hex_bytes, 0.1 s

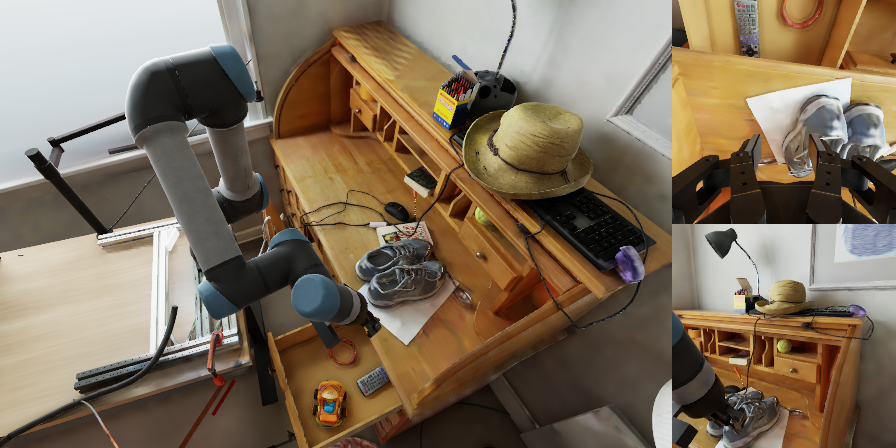R 78 768 342, 41 87 29, -54 -3 84, 43. Camera 1139, 0 78 63, 100 0 0

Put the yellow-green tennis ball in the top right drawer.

6E87F67D47E67207C07AB
